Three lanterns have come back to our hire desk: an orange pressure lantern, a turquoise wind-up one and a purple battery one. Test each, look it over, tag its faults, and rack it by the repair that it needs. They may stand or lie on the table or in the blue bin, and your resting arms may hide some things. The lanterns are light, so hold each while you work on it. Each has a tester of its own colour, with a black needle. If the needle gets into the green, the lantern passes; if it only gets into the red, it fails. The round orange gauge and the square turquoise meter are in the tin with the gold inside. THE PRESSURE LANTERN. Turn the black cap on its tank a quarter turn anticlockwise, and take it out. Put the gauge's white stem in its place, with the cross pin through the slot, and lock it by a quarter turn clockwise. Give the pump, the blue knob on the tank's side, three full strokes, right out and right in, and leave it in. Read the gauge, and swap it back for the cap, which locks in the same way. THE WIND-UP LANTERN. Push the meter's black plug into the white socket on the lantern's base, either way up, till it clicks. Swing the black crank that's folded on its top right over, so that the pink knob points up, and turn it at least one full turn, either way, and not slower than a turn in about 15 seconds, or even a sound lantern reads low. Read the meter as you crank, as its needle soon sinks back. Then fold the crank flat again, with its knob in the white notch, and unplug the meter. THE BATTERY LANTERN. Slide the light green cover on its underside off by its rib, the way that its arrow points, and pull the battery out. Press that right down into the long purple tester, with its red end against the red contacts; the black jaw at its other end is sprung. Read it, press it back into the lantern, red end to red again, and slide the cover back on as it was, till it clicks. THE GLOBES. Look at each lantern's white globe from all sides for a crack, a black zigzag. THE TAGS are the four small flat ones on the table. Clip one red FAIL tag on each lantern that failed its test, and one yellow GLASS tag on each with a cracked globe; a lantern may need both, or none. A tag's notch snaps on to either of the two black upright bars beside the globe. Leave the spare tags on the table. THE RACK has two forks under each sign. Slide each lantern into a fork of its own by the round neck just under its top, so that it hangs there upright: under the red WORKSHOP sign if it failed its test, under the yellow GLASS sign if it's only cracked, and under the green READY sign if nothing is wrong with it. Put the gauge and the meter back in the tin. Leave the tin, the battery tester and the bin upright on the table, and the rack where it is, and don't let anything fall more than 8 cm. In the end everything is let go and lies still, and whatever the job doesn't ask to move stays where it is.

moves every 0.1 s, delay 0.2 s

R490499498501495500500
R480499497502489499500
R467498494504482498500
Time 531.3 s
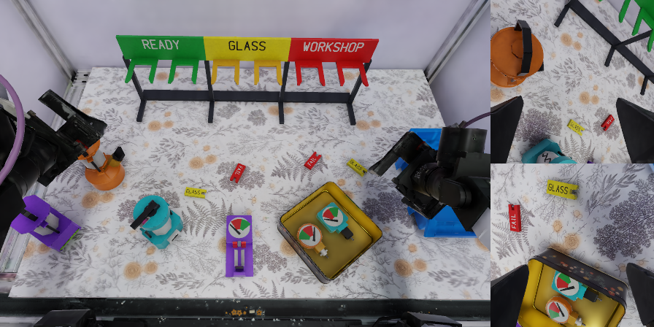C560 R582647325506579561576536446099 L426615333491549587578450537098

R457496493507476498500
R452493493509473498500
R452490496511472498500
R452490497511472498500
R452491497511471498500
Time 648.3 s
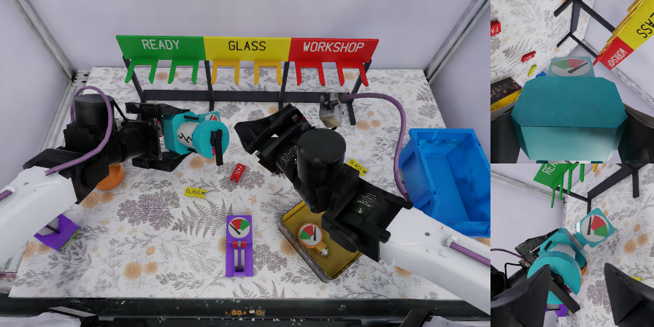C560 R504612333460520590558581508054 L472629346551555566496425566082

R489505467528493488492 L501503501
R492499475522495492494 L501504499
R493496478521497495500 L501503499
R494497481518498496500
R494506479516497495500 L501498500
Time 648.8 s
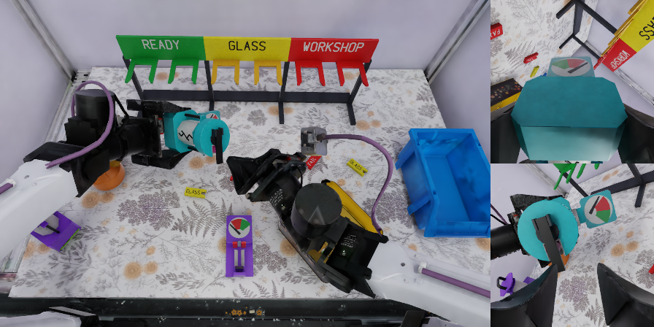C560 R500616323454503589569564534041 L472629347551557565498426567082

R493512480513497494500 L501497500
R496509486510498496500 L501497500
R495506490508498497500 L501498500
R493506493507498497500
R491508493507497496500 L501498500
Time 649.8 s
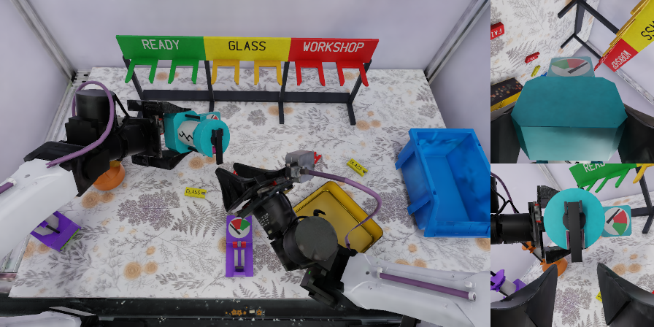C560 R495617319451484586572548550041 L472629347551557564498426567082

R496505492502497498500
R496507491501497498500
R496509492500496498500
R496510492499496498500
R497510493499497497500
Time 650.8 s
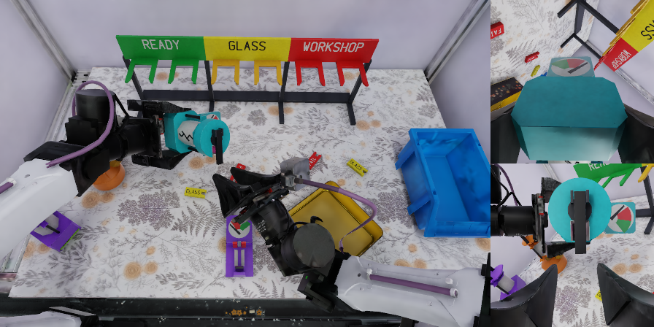C560 R493619317450483585572545552041 L472629347552557564498426567082

hold
hold
R501498503
R503497505501499501500
R501496509
R499496512
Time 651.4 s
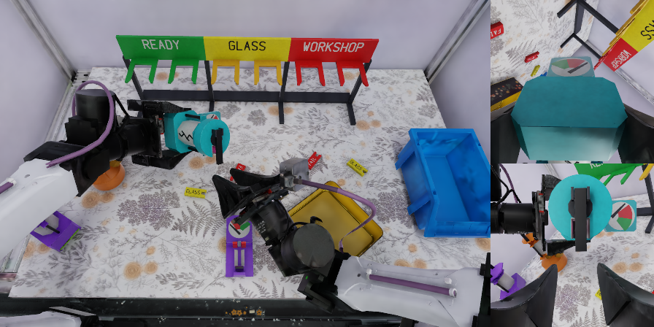C560 R493619317449483584572545553041 L472629347552557564498426567082

R498496513
R496495513
R494490513500501503500
R493486514501501504500
R494487515501501504500
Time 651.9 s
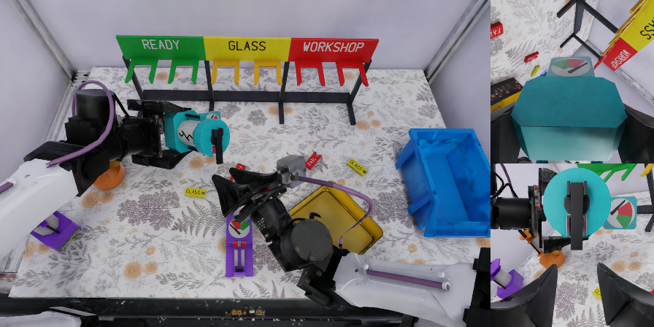C560 R493621318447484583572544554041 L472629347552557564498426567082

R495490514
R497492511
R498490509
R498490507
R498491507500501503500
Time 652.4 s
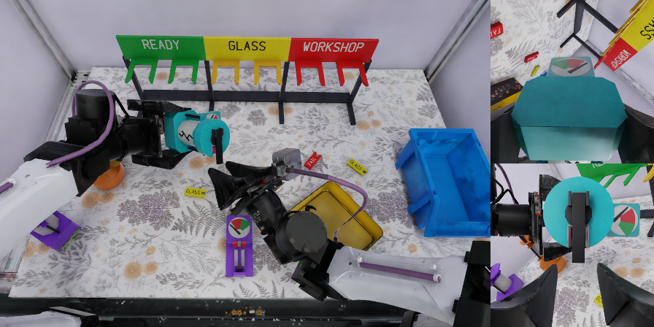C560 R491620321447483583571544555041 L472629347552557564498426567082

R499491508500501503500
R499491507500501503500
R499493506
R499497504
R500501502
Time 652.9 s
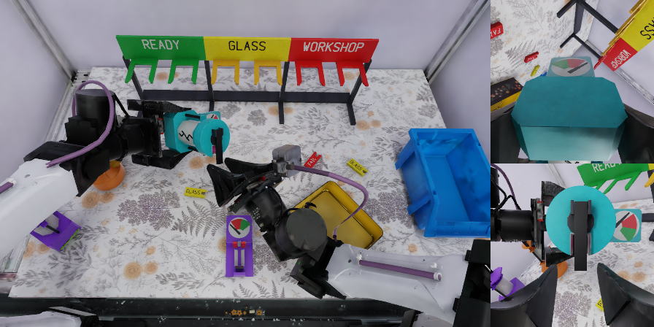C560 R491618322448481583571545555041 L472629347552557564498426567082

R500502501
hold
hold
hold
hold
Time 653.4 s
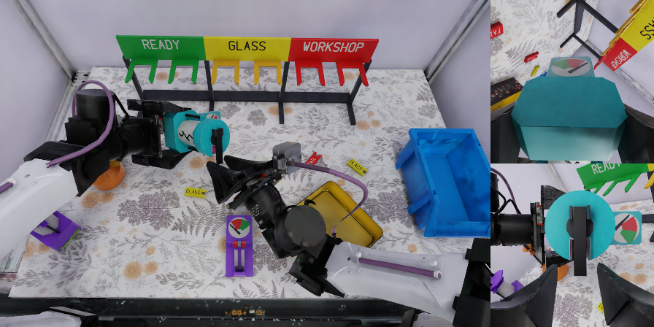C560 R490618323448481583571546554041 L472629347552557564498426567082

hold
R501499501
R502499502500501500500
R502499502500501500466
R502499502500501500466
R501499502500501500476
R501498501500501500495
R501498501500501501495
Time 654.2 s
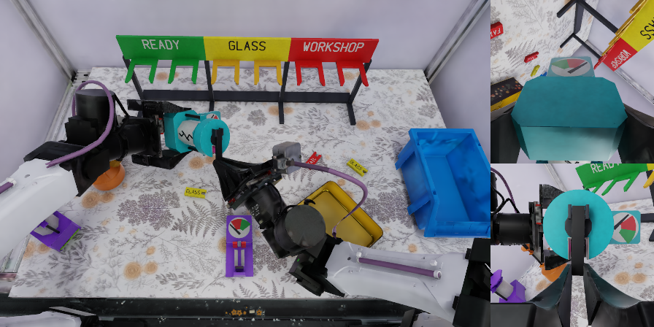C560 R491618323448482584571546554012 L472629347552557564498426567082

R501498501500501501495
R504499497495498496490 L500496502505503504490
R507499493490494492490 L500492506511507508490
R509500490485491488490 L501488508516510512490
R510501488482489486490 L502485510519512515490
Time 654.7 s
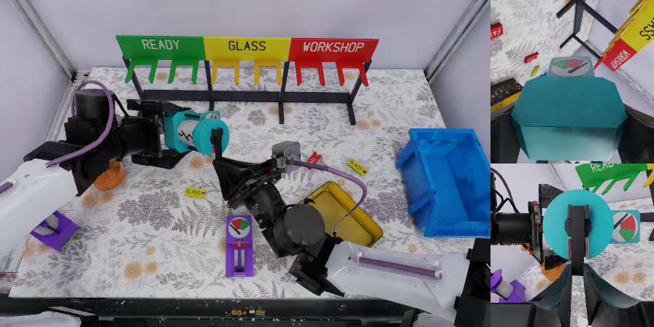C560 R491618323447484583571546554012 L472629347551556565499425566082

R508505488480488485490 L503488510520513516490
R507510487479487484490 L503493509519513517490
R506514487478487484490 L503496507519513518490
R506514486478486483490 L505496505519514519490
R505514486478486483490 L506494504519514519490
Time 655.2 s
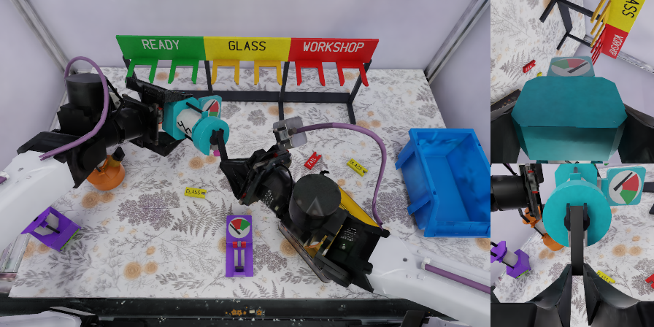C560 R493615320436508577571545554012 L472621352552548571516413547082

R506512486479487483490 L507492504520514519490
R506512487479487483490 L510492502520515519490
R505514489479487483490 L510494502520515519490
R504515491484490487490 L508500501515511516490
R504514493490494491490 L507504500509507511490
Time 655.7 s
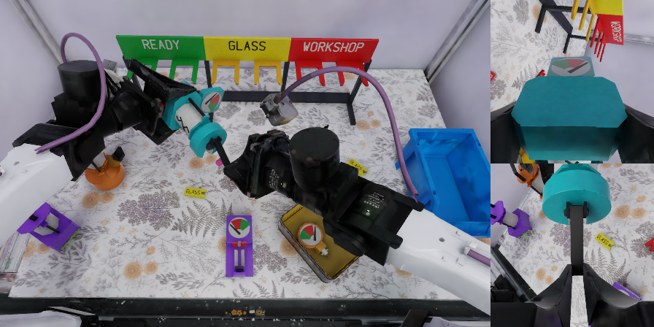C560 R495615317430537561571546554012 L473615354555540573537410522082

R505512494495497495490 L507507499505505508490
R505509496497499496490 L505506500503503505490
R504507497498499497525 L503506501502501504490
R503506498499499497524 L503506502501501503490
R503505499499499498522 L502505502
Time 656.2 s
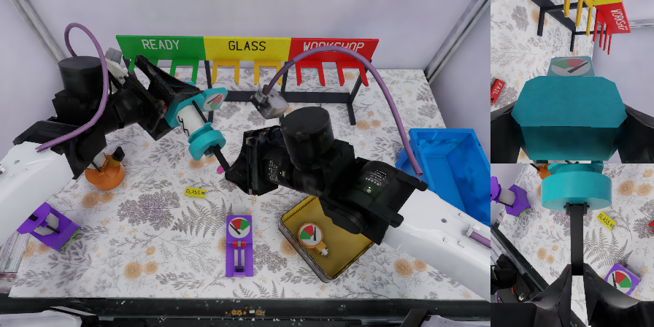C560 R495617316429548552570547553012 L475614354557538573547412510082

L502504502
hold
R497499500 L501498500
R497498500 L500498500
R498495501504502503500 L498500500497497497490
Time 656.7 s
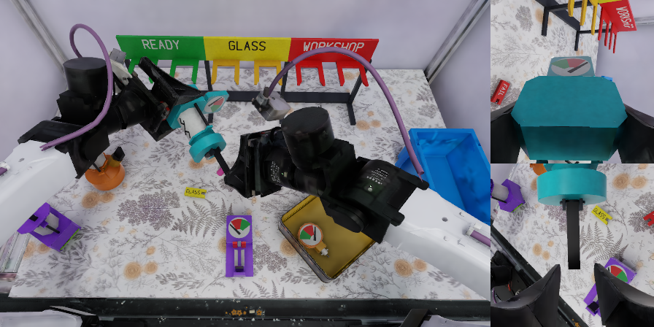C560 R497619316431551551572546552035 L475616354557540572549413509082

R499492503507504506500 L497503499494496495490
R501490504510506508500 L496506498491494492490
R504489504511507509500 L495508498489493491490
R506480505514510512500 L493513496485491488490
R505472507517512515500 L492519494481489487490
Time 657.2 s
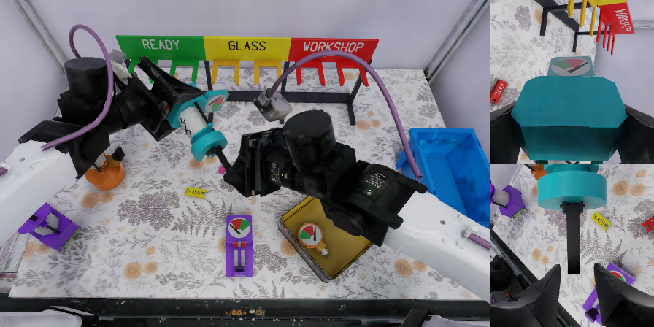C560 R497619317430547554572546553035 L475616354556540573546412512082

R506469509519513517500 L490524492478487485490
R506467511520514518500 L490529489475486484490
R506467513520515519500 L489532487474486484490
R506466513521515520500 L489530486473486484490
R505472510516512516500 L490524488479489488490
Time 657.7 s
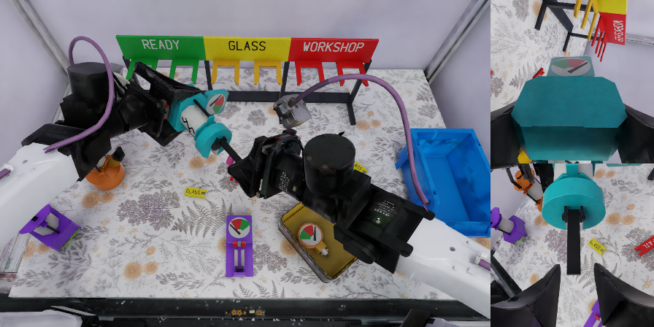C560 R499614319432527568572544554035 L475618354555543572531410530082

R505472509515511516500 L490522487480489488490
R505472509514511515500 L490521487481490489490
R505477507514510513500 L489522486481490490490
R504485505510508510500 L489518487484492492490
R504490505509507508500 L490516487485492493490
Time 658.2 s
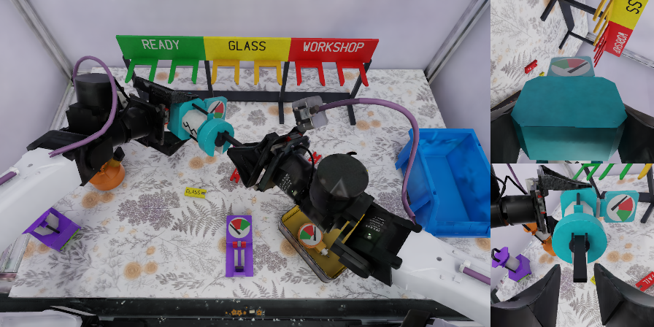C560 R499605323439501580571545554035 L475624352553549569514415550082

R503493505508507507500 L490516486485492493490
R502495505508507507500 L491517484485492492490
R502496505508507508500 L491518483484492492490
R502497503507506506500 L491515484486493493490
R503499501505505505500 L492511486489494495490
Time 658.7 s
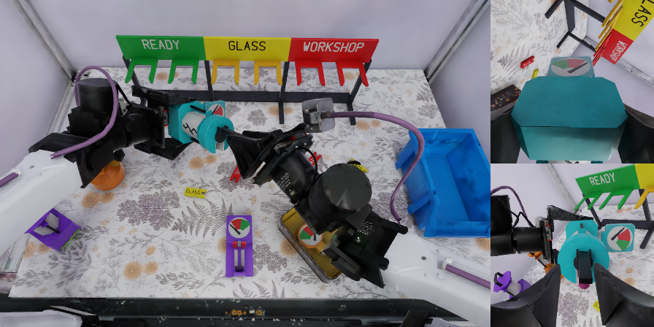C560 R499601326445488582571545554035 L474626351553552567506419558082

R503499499503503503500 L492509487492496496490
R503501498501502502500 L492509487493497498490
R503505498 L492509488494497498490
R502507497 L493509488494498499490
R501507497 L493508489494498499490
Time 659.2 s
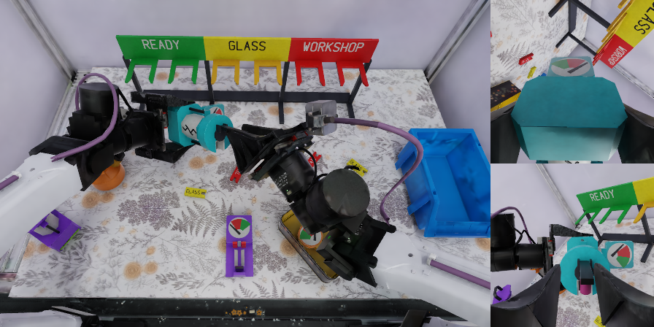C560 R500599327448481584571546554035 L474627350552554566500422563082

R501504498 L495506494496499499490
L497504497
L500503498
L502501499
L502499499
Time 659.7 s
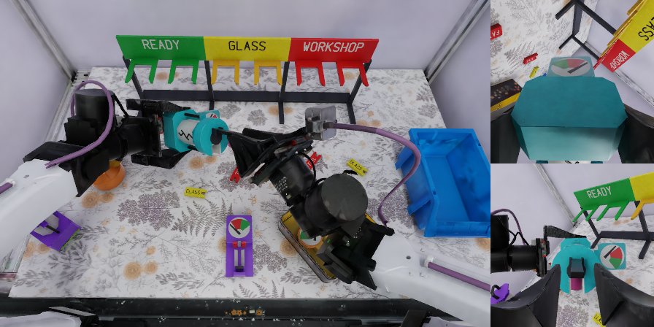C560 R500601327449482584571546553035 L472629347551557565498426567082

L502499500
L502499500
R499500500 L502499500
R498501500 L502499500
R498501500500499501472
R498501500500499501472
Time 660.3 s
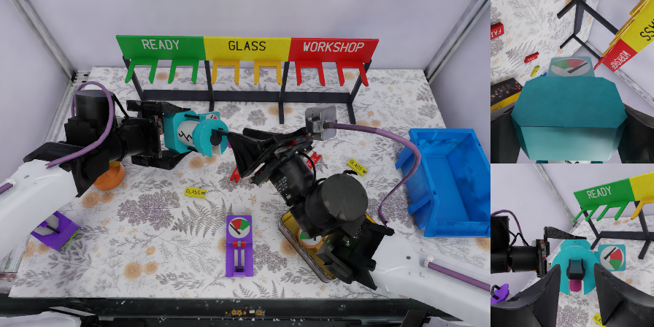C560 R500601327449482584571546553035 L472629347551557564498426567082

R498502500500499500480
R498502500499499500495
R498502500499499500495
R498502500499499500495
R498502501494496495490 L500495504506503505490
R498502501488492491490 L500491508512507509490
R497503502483489486490 L501486511518510513490
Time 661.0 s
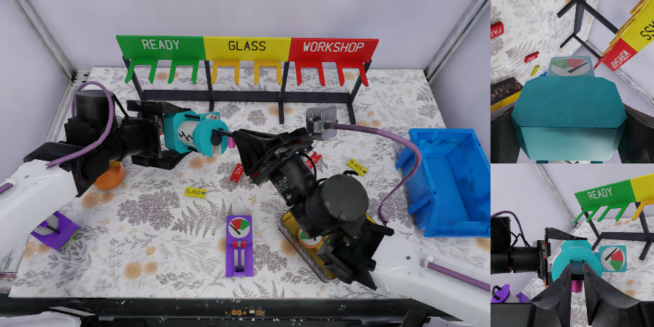C560 R500600326449481584571546553012 L472629347552557564498426567082

R495502501480486483490 L502481514522513516490
R495504501478485482490 L504478514524514518490
R495506500478485482490 L506477514525516520490
R495511500477486482490 L508479513525516520490
R494515501476486482490 L510482511524516521490
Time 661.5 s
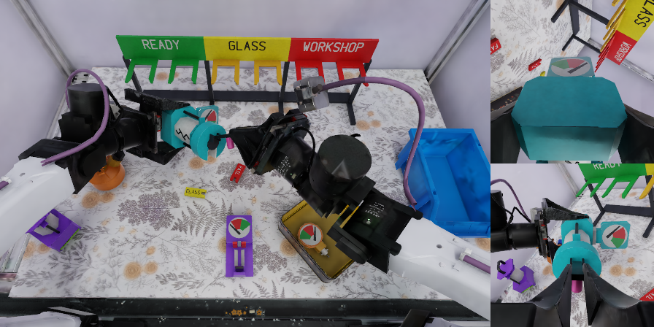C560 R498600327437504578570546555012 L471625349551551569513416553082

R493517502476487482490 L511484510524516520490
R494517502477487482490 L513482509524516520490
R494516501478487482490 L515480508525517520490
R495514501479486482490 L518477507525517519490
R499510500485490487490 L516480506519513514490
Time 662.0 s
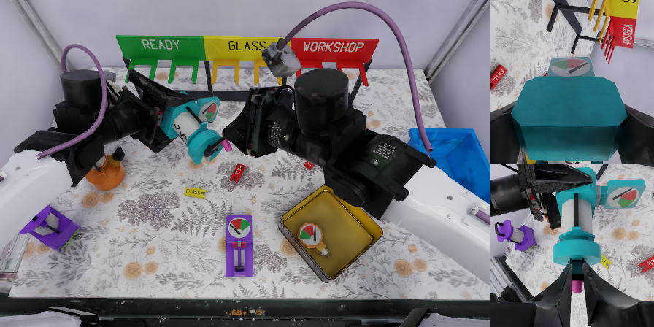C560 R494603329429536561570547554012 L471621352552545572537411528082

R503506498490494492490 L514485505513510509490
R506502496496498496490 L513490503508507505490
R506500497498499497490 L512489503507506504490
R505498499499499498524 L511488504507505503490
R504497500500499498524 L510488504506505502490
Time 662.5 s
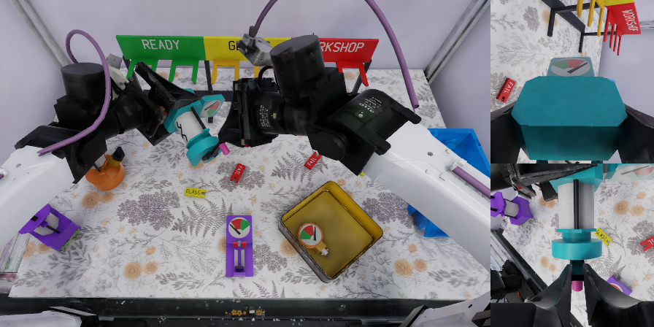C560 R492607329429553547570547553012 L473618353554541573550414512082

R503496501500500499522 L508489504505504501490
R501496501 L503494505
R500497501 L498499505
L497502503
L497501502
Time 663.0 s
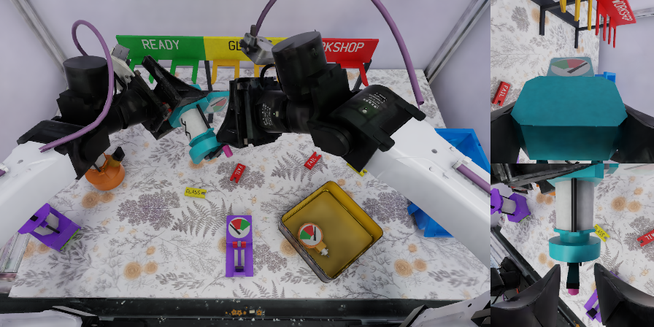C560 R494606329430555546571546553035 L476615353558538572552415503082

R500498499504502504500 L495503501495495496490
R502497497508505507500 L494506501491493493490
R503497496511507509500 L493509500488491491490
R505491494513509511500 L491513499486490490490
R503480498514508512500 L492514498487491492490
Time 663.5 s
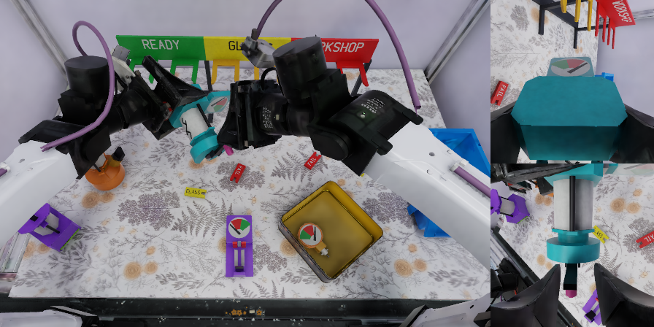C560 R494609329430554548571546553035 L477615353558538572550414505082

R501480498514509513500 L490518498486490492490
R501483499514509513500 L489522497484490492490
R501488498512509511500 L488523497484490493490
R500488498509507509500 L488524496486491495490
R499485500507505508500 L489525496488493498490
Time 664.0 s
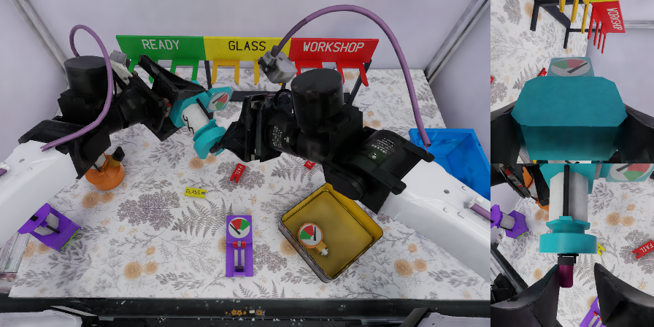C560 R496608328430541559572545554035 L477614353558538572540410516082

R500487500504504507500 L490525495490494499490
R501491498502503505500 L490524495491495500490
R501494497501503504500 L490524495491495500490
R501495497501502503500 L491519496493496501490
R500496498 L494509498496497501490
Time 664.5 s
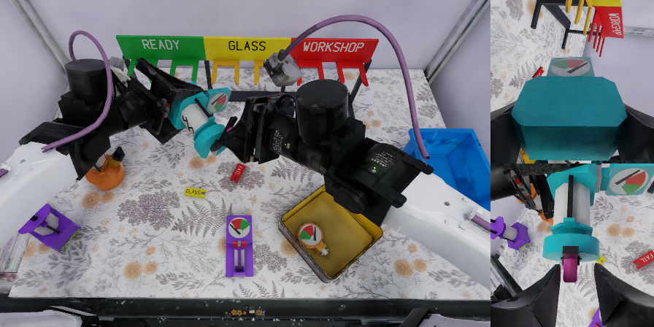C560 R496606328431534564571545554035 L476616353556541572536410523082

L498502498
L500499499
R500503500 L501498498
R500503499 L501497498
R500503499 L501497498
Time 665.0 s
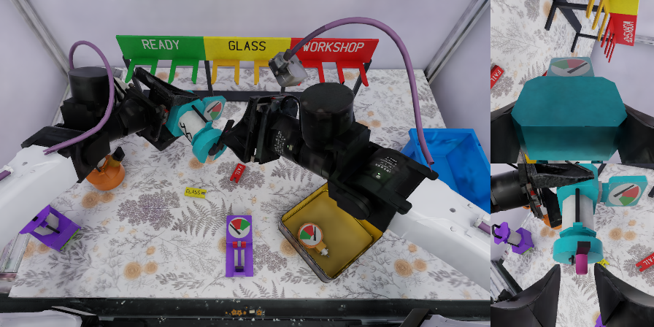C560 R496604328431531565571546553035 L474621353553545571536411529082

R500502499 L501497498
L501497499
L501497499
L501497499
L501497499
L500497499
L500498499
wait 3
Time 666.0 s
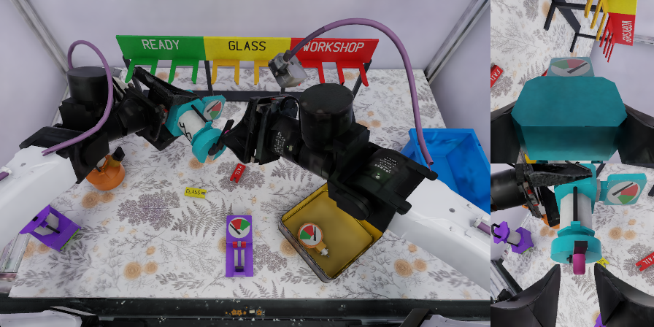C560 R496605328431531565571546553035 L474620353553545572536411529082

hold
R499501501
R499500502500501499500
R499500502501501499473
R499500502501501499473
R500499503501501500480
R500499504
R500499504
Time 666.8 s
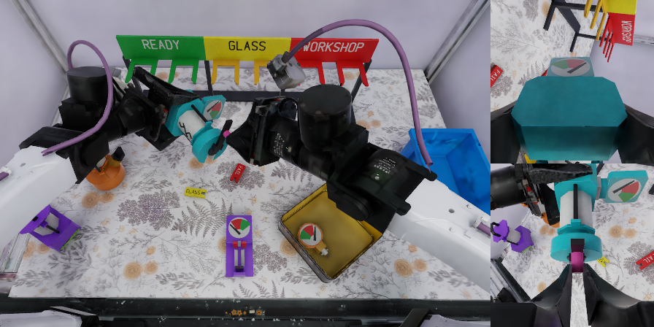C560 R496605327431532565571546553012 L474620353553545572536411529082

R500499504
R500499504501501500504
R500499504
R500499503
R500499503
R500499503
R500499503
R500499503
R500498503
R500498503
R500498502
R500498502
R501497502
R501497502
R501497501
R500497501
R500498501
R501498501
R501498501
R500498501
R500498501
R500498501
R500498501
R500498501
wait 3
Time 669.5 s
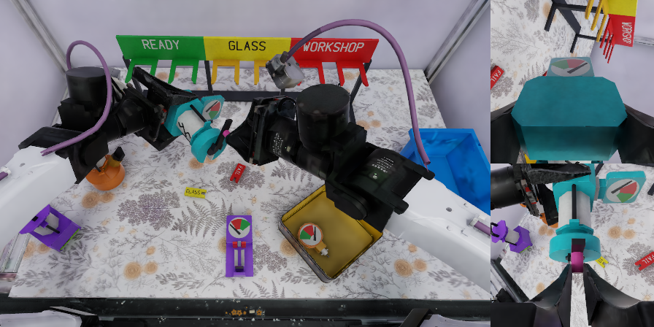C560 R496606328431532565571546553012 L473620353553545572536411529082

R493496496
R485493493
R480493489
R476495486
R478500485 L502500499
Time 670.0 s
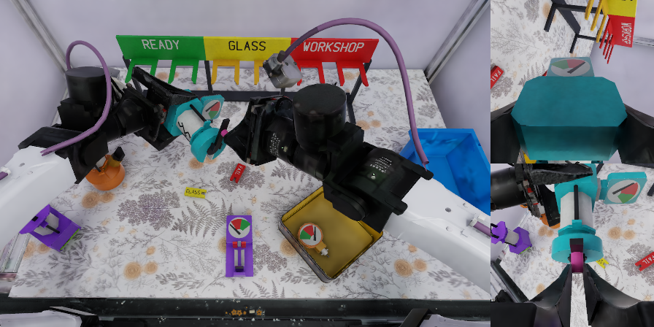C560 R494605327432532566572545553012 L473620353553545572536411529082

R478504485498500501500 L503500499
R479509485 L503500499
R479513486 L503500499
R481518487 L503500499
R482523487498499502500 L503500499
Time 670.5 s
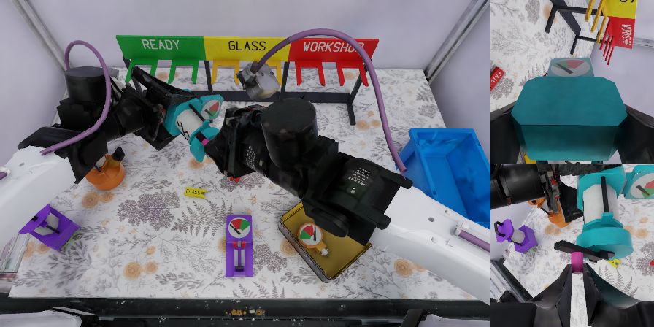C560 R487604322433532567573543553012 L472620353552545573536411529082

R484530488498498502500 L502499499
R486535490498497502500 L502499499
R490539493498497501500 L503499499
R494542496498497500500 L503499499
R499544499498497499500 L503499499
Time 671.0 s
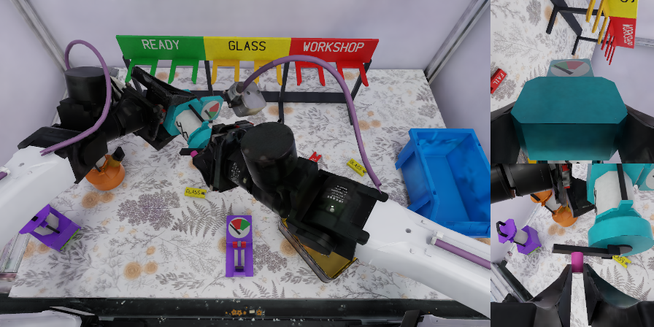C560 R482609318433530568573545552012 L472620353552545573537412528082

R504545501498498498500 L504499498499502497490
R510544505497498497500 L504499497498502497490
R515544508497498496500 L504501496497502497490
R521541512497499496500 L504501496497502498490
R526538516497499496500 L504502496497502498490
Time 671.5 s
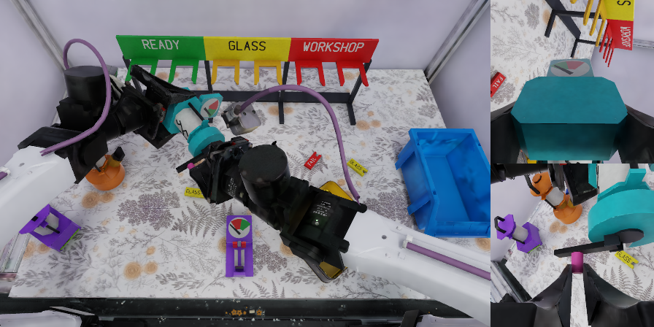C560 R480617317431528566570547554012 L472620354551544574537411527082

R529531519498500496500 L503503496497502499490
R530524520499500496500 L502503496498502500490
R529514520501500497500 L502503496498503501490
R528507519 L502504496498503501490
R526499517 L502504496498503501490
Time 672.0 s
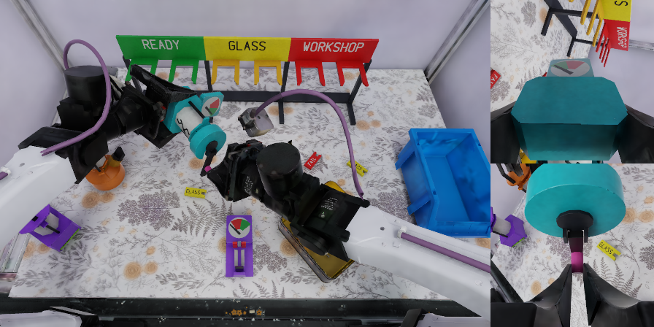C560 R487627322432533565572547551012 L473619354552543574535410528082

R526493516 L502505496498503500490
R524487513502498500500 L503505495497503500490
R522482511502498500500 L503505495497502500490
R519477508502498500500 L503505495496502500490
R517473506502498499500 L503505495496502500490
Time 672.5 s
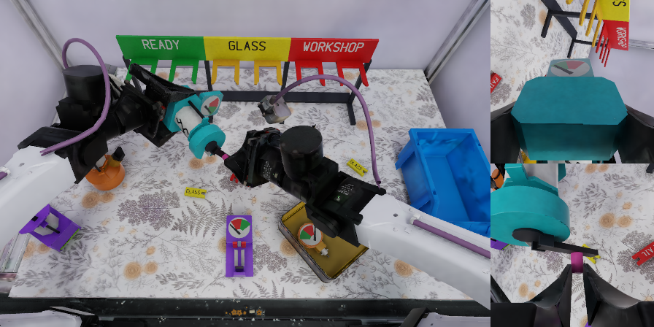C560 R495626329432533566572547551012 L472619354551542575536410526082

R513469503502498500500 L503505495496502500490
R510466501502498500500 L503505495496502500490
R505464497502497501500 L503505495497502500490
R501462494502497501500 L503505495497503500490
R495462490503497502500 L503505495497503501490
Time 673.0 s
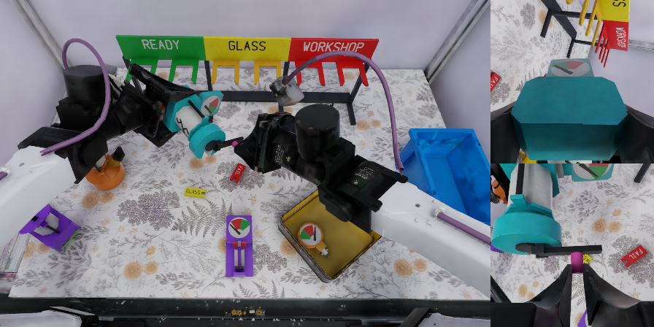C560 R499620332434535566574546550012 L472619354551543574535410527082

R491462486503496503500 L503505495498503501490
R487465484503497504500 L503505495498503501490
R482467480502496504500 L503504496499503501490
R478472477502496504500 L503504496499503501490
R474476475501495504500 L503503497500503501490
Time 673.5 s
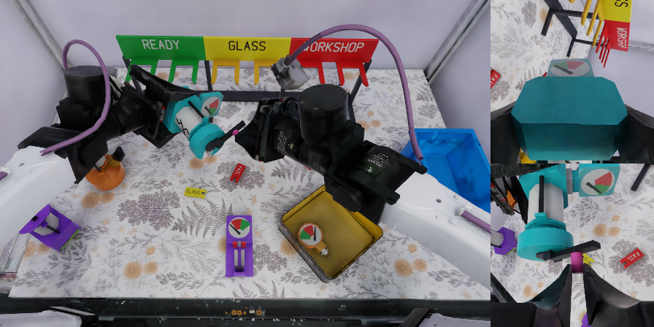C560 R499611332436536568576543549012 L472619354551544574534411529082

R479484478500495505500 L503502497500503501490
R485491483499495504500 L503501497500503501490
R491497489498496504500 L503501498
R494499491498496503500 L502500499
R494499492498496503500
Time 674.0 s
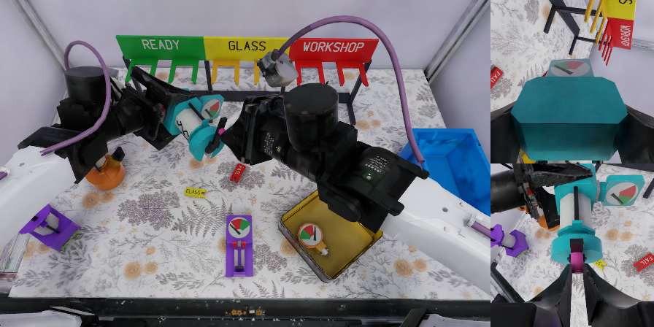C560 R494604328435533568575543551012 L472620353552545573535411530082

R494499492498496503500
R494498492498496502500
R494499492498496502500
R495499492499496502500
R494499492499496502500
R495499492499496502500
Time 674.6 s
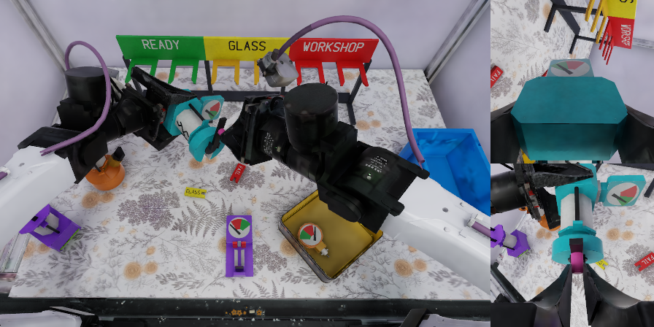C560 R494604327435533568575543551012 L473620353552545572535411530082

R495499493499496502500
R496499494500496502500
R497499495500497501500
R498499496
R499500497
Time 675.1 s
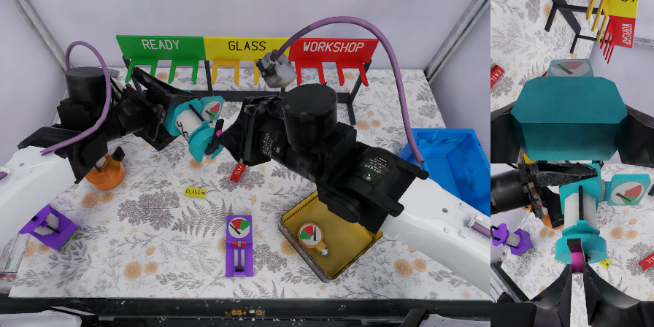C560 R493604327434533567574545551012 L473620353553545572535411530082

R499500497
hold
hold
hold
hold
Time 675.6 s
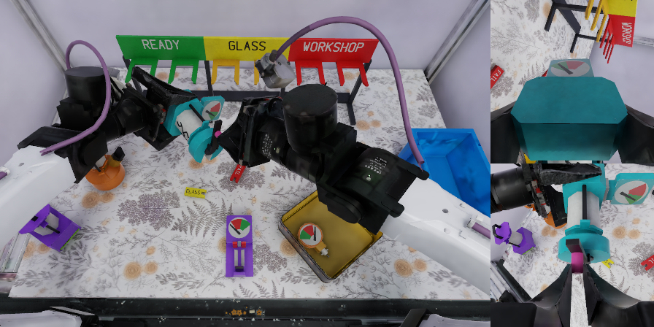C560 R492603326432533566572545552012 L473620353553545572536411529082

hold
hold
hold
hold
hold
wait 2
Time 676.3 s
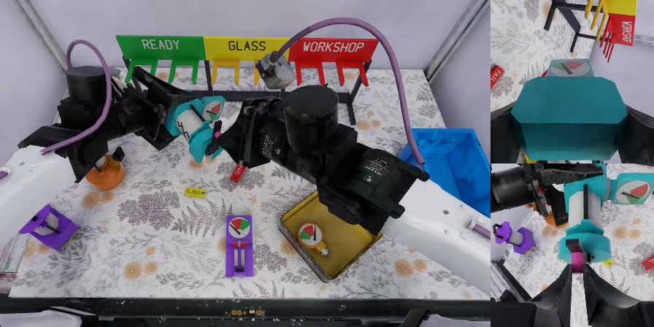C560 R492604326432532566572546552012 L473620353553545572536411529082

hold
hold
hold
hold
hold
